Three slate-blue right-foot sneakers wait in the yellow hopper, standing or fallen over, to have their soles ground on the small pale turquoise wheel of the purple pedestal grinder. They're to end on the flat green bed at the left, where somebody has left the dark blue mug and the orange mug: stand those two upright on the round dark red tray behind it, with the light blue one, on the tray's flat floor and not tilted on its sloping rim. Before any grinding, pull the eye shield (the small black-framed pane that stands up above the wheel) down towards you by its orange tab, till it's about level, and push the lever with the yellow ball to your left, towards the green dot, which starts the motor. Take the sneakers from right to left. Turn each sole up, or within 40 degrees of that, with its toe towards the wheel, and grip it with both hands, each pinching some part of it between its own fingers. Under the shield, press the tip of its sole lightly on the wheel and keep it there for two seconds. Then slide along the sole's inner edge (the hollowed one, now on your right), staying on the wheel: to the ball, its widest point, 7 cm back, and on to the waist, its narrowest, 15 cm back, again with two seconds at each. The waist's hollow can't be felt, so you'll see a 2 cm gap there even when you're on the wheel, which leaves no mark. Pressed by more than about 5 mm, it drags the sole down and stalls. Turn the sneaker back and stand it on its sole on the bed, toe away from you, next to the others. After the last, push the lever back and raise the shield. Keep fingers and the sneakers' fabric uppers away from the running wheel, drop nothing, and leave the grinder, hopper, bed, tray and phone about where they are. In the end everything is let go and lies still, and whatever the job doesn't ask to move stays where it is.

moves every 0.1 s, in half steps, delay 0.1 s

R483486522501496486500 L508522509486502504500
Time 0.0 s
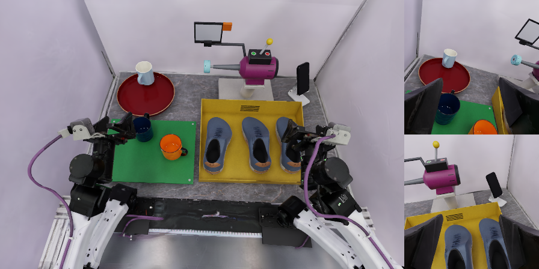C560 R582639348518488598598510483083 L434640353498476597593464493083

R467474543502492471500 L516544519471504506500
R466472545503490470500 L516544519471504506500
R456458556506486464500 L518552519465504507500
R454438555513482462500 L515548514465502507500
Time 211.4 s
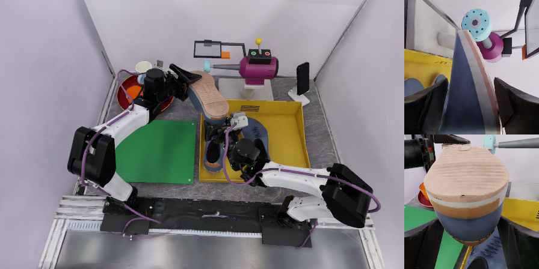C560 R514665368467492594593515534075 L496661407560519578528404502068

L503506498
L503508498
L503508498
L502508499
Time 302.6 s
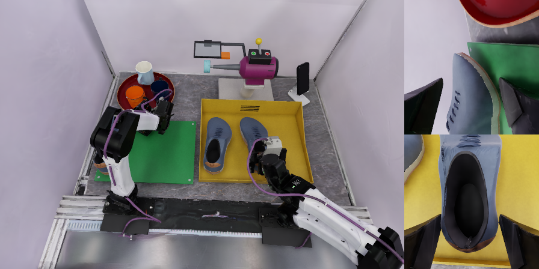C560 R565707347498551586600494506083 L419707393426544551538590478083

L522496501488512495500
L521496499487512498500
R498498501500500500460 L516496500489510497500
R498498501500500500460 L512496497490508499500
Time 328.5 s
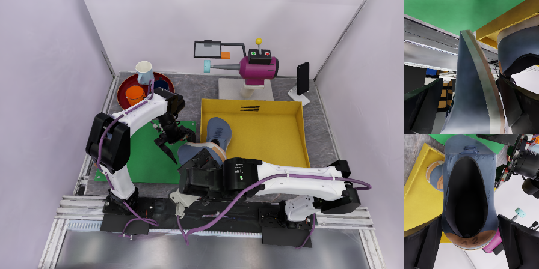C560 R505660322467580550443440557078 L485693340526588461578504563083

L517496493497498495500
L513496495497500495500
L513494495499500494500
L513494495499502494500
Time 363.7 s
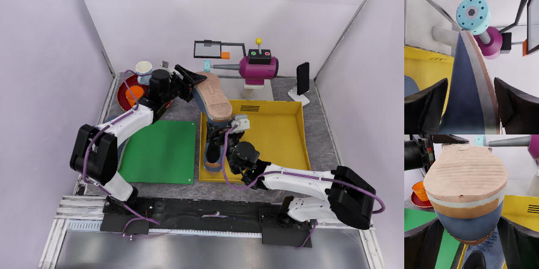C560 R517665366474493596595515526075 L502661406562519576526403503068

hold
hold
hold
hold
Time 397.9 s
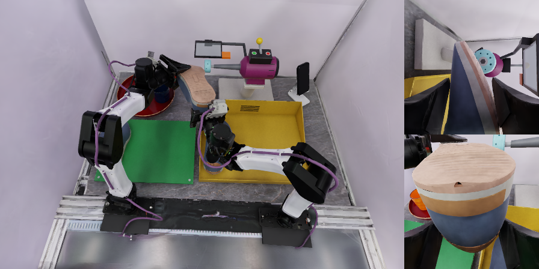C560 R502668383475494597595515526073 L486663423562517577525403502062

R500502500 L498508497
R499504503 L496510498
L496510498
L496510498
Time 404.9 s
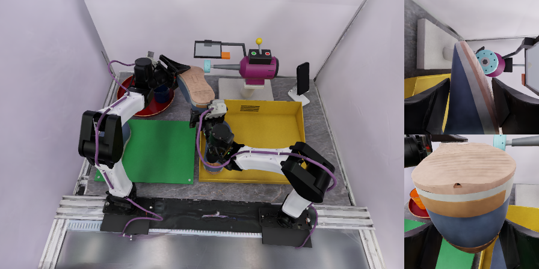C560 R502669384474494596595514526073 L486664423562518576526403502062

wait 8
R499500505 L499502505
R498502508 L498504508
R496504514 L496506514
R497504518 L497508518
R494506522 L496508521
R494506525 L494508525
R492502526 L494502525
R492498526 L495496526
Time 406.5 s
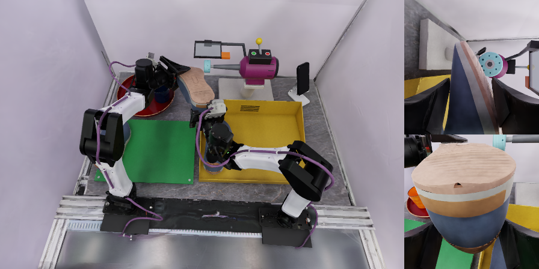C560 R502671385475495597596514526073 L485666425562519576526403503061

R492496526 L494494525
R492496526 L494494525
R492496526 L494492525
R492496526 L494492525
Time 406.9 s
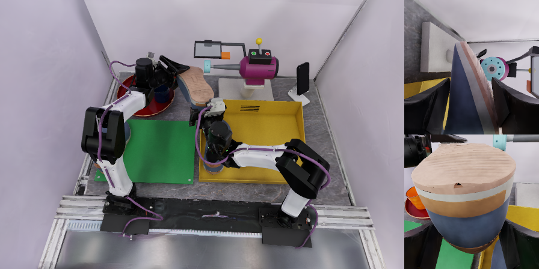C560 R501672387475495597596514526073 L485667427561519577526403504061

R491496524 L494492525
R491496524 L494492525
R491496524 L495492524
R491496524 L494492525
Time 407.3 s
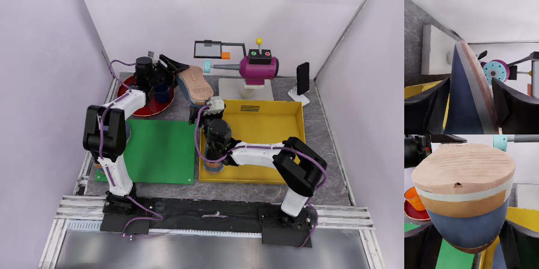C560 R501673390475495597596514526073 L484668429561520577526403504061

R492496518 L495490519
R493494516 L496490514
R494492510 L497488511
R494492510 L497488511
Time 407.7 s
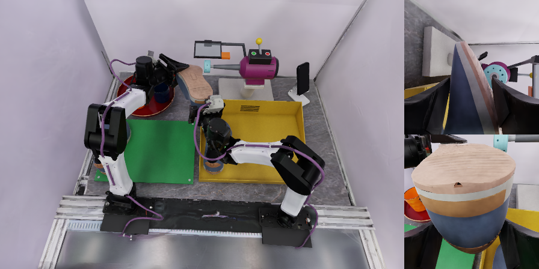C560 R500673391475495597596514526073 L484669430561520577526403504061

R494492510 L497488511
R494492510 L497488511
R495494508 L498488508
R496494505 L499490505
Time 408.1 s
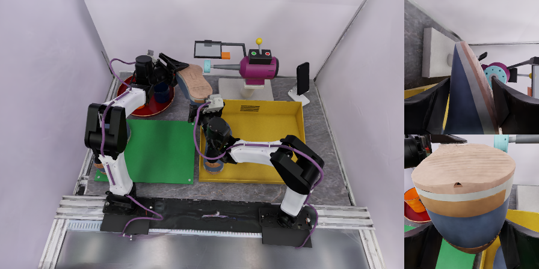C560 R500673392475495597596514526073 L484668431561519577526403504061

R497496502 L498492501
L500496500
hold
hold
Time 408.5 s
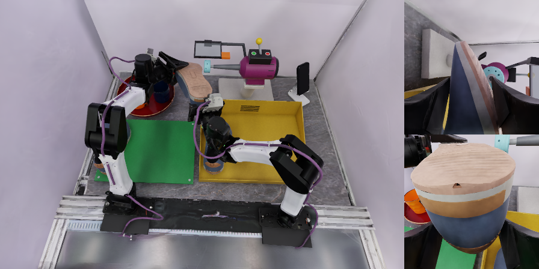C560 R500672392475494597596514526073 L484667432562518576526403502061

hold
hold
hold
hold
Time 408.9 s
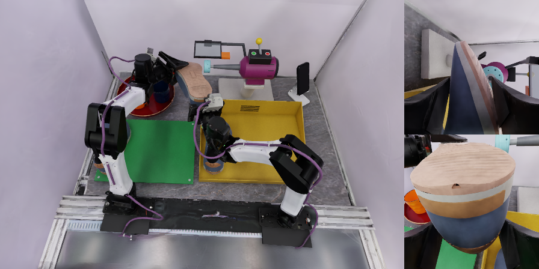C560 R500672393474494597595514526073 L484667432562518576526403501061

hold
L500504500
L500504500
R499502503 L500506504
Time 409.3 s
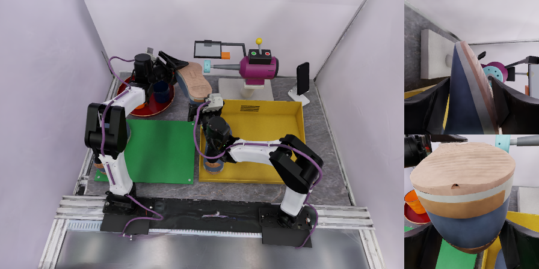C560 R500672393474494596595514526073 L484666432562517576526403501061

R500502507 L499508510
R498504513 L498508513
R498504515 L498508515
R498502515 L496504516
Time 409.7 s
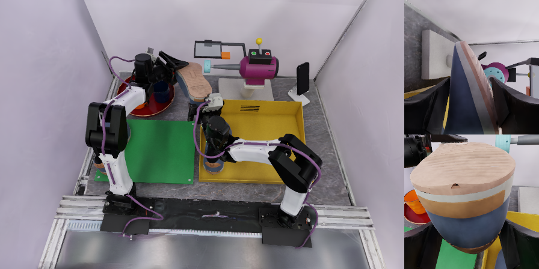C560 R499673393474494596595515526073 L483667433562518576526403502061

R498500515 L496502516
R498500515 L496502516
R496500516 L496502516
R496500516 L496500516
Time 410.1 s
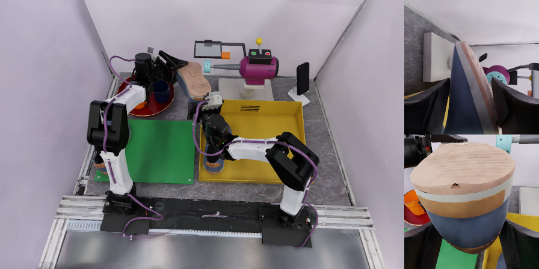C560 R499674396474494597595515526073 L483669435562518576526403502061

R496498516 L496500516
R498500515 L496500516
R498500515 L498502515
R498500515 L498502515
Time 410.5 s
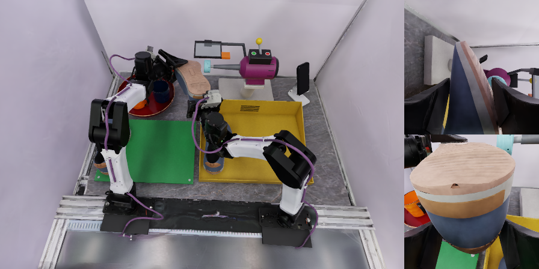C560 R498674398474494597595515526073 L482669438562518576526403502061

R498500515 L496502516
R498498515 L496500516
R498498515 L495500515
R499496510 L497498511
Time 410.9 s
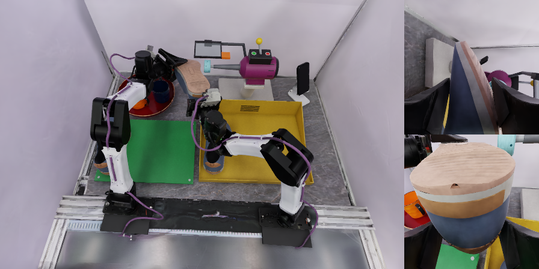C560 R498675401474495597595515526073 L482670440562518576526403502061

R499496505 L499498505
R501496502
R501496502
R501496502
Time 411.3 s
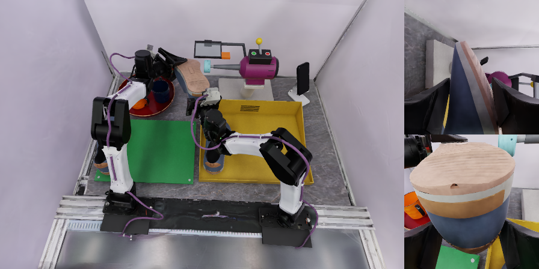C560 R497675402474494596595516526073 L482670441562518576526403502061

R501496502
R503496501
hold
hold
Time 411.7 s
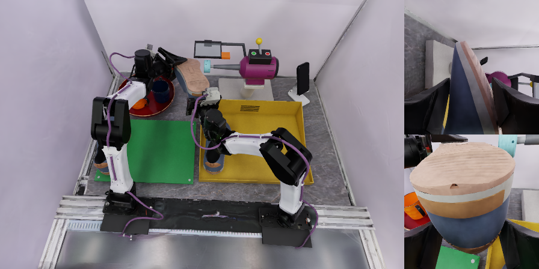C560 R497675402474494596595515527073 L481669441562518576526403501061

hold
hold
hold
hold
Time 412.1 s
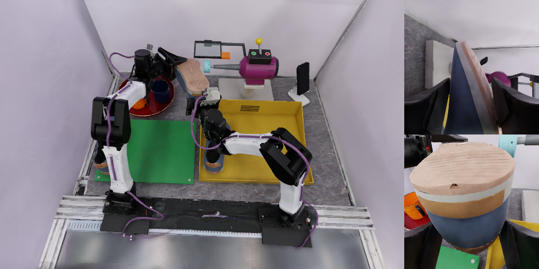C560 R497675402474494596595515527073 L481669441562518576526403501061

hold
hold
hold
hold
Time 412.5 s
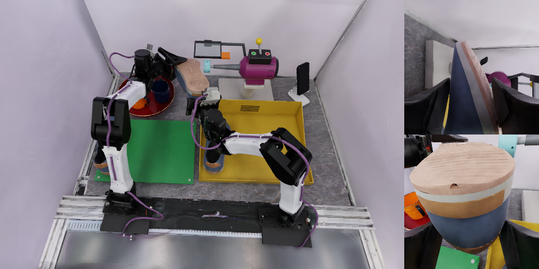C560 R497675402474494596595515527073 L481669441562518576526403502061

hold
hold
hold
hold
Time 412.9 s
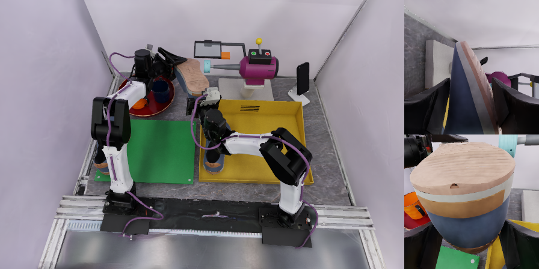C560 R497675402474494596595515527073 L481669441562518576526403502061

hold
hold
hold
hold
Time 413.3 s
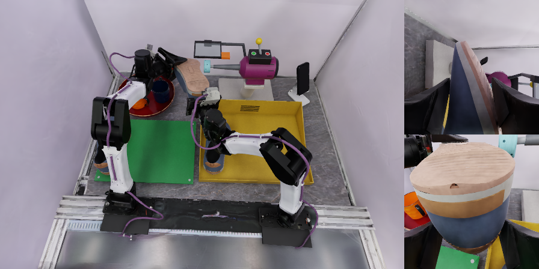C560 R497675402474494596595515527073 L481670441562518576526403502061

hold
hold
hold
hold
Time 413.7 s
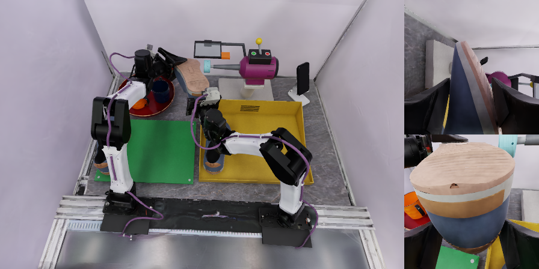C560 R497675402474494596595515527073 L481670441562518576526403502061

hold
hold
hold
hold
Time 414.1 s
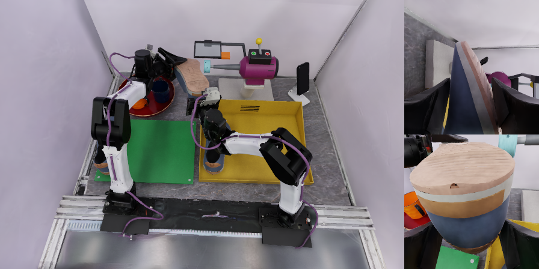C560 R497675402474494596595515527073 L481670441562518576526403502061

hold
hold
hold
hold
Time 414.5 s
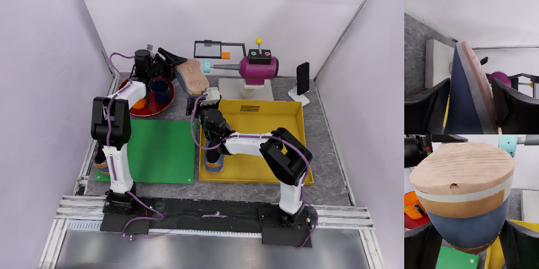C560 R497675402474494596595514527073 L481670441562518576526403502061

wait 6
R491504496 L491504496
R484508496 L484508496
R478512494 L480510493
R477512493 L480512493
R474514495 L474516492
R472518496 L468520493
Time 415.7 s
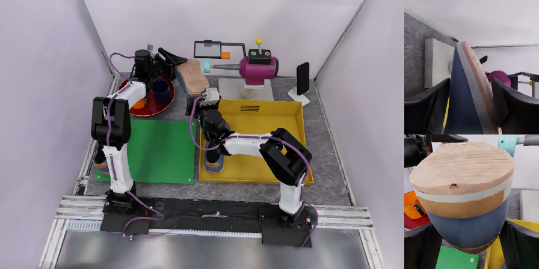C560 R497675401475494597596514525073 L482670441563518575525403502060

R466520494 L463522492
R464522494 L458524492
R465522495 L461522493
R470516497 L464516494
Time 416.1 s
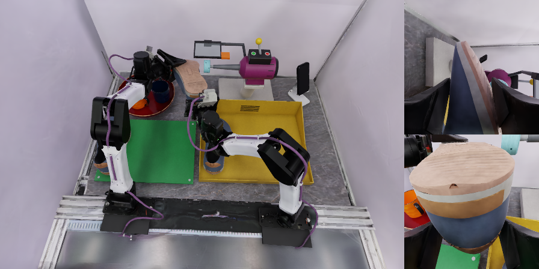C560 R496676400476495597596513525073 L481671440564517575524403502060

R474514499 L469512495
R477512500 L472510496500496504490
R477512500 L472510496500496504490
R477512500 L472510496500496504490
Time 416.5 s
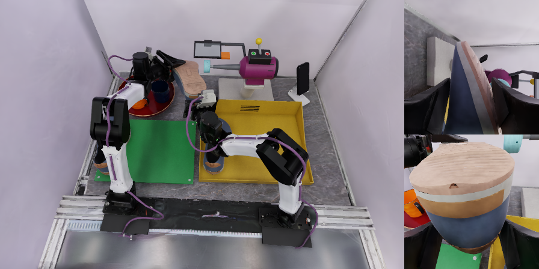C560 R495677400476495597596513524073 L480672440564517575524403502060

R478510499 L472508496502496503490
R484508500 L479502496502496503490
R491502501 L489494497505498504490
R497498502 L497486499505498504490
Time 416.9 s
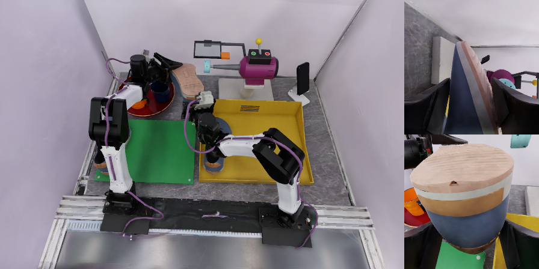C560 R493678400475495597596513526073 L477675439563519575524403504060

R498496501 L498488501505498504490
L501492502
hold
hold
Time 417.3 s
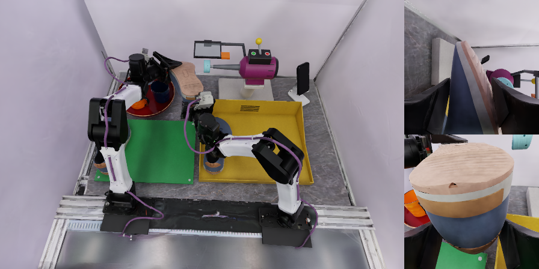C560 R492678400474494596595514526073 L476673439563518576525403502060

hold
hold
hold
hold
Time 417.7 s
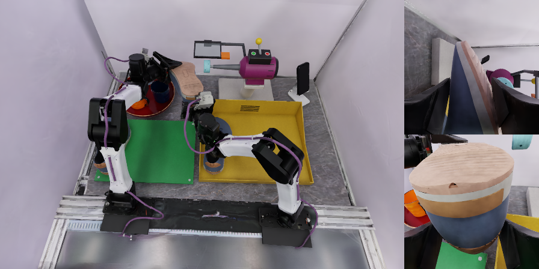C560 R492678400474494596595514526073 L476673439563518576525403502060

hold
hold
hold
hold
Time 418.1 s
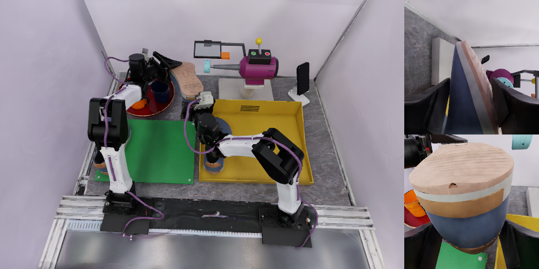C560 R492678400474494596595514526073 L476673439563518576525403502060

hold
hold
hold
hold
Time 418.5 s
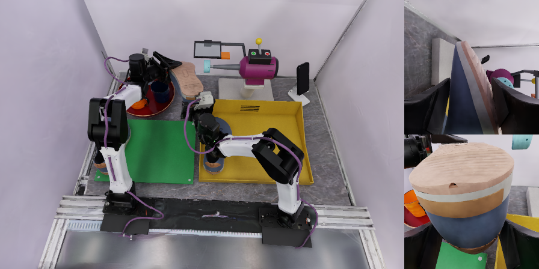C560 R492678400474494596595514526073 L476673439563518576525403502060

hold
hold
hold
hold
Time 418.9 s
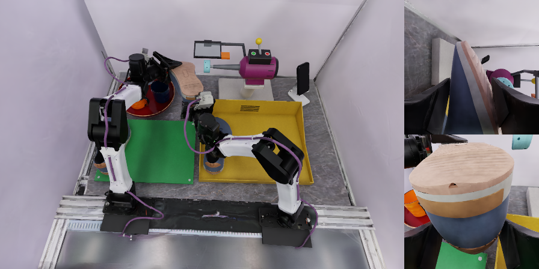C560 R492678400474494596595514526073 L476673439563518576525403502060

hold
hold
hold
hold
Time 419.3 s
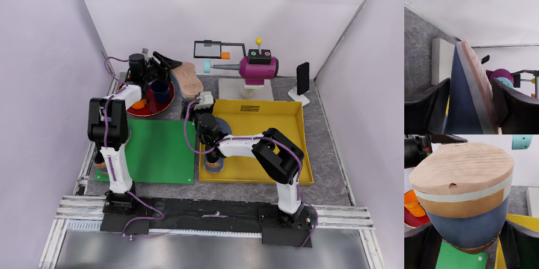C560 R492678400474494596595514526073 L476673439563518576525403502060

hold
hold
hold
hold
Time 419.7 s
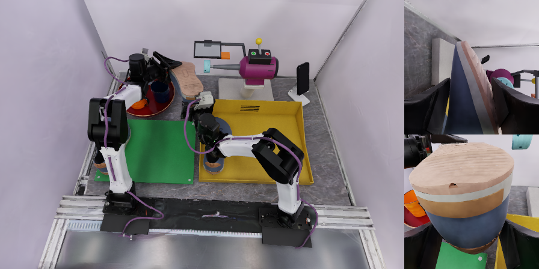C560 R492678400474494596595514526073 L476673439563518576525403502060

hold
hold
hold
hold
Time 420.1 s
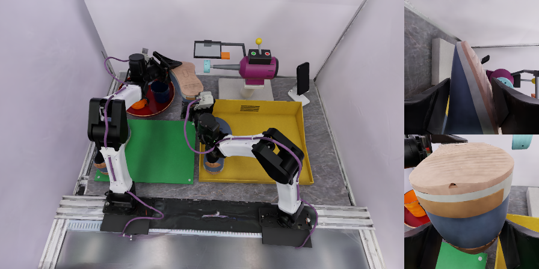C560 R492678400474494596595514526073 L476673439563518576525403502060

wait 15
L502502503
hold
hold
hold
hold
hold
hold
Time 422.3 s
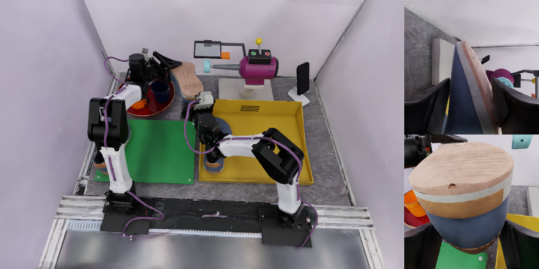C560 R492678400474494596595515526073 L476673439563518576525403501060

hold
hold
hold
hold
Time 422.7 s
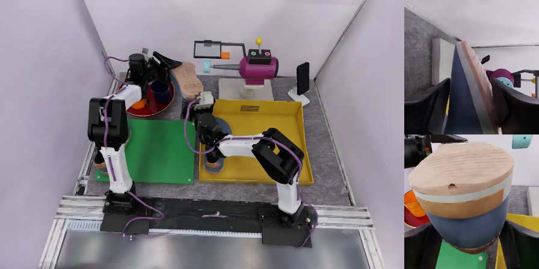C560 R492678400474494596595515526073 L476673439563518576526403501060

hold
hold
hold
hold
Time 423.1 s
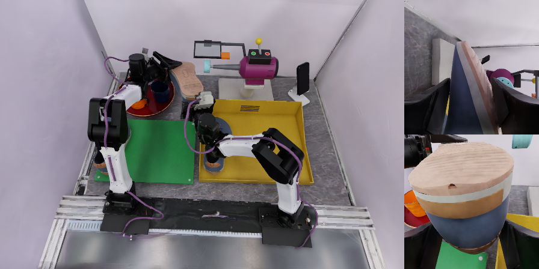C560 R492678400474494596595515526073 L476673439563518576526403501060

hold
hold
hold
hold
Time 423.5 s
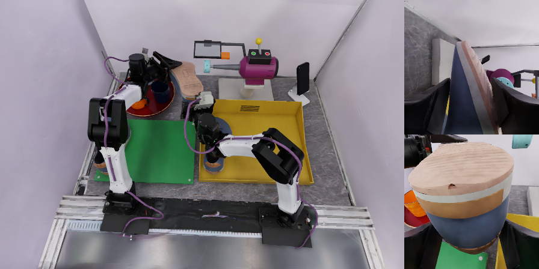C560 R492678400474494596595515526073 L476673439563518576526403501060

hold
hold
hold
hold
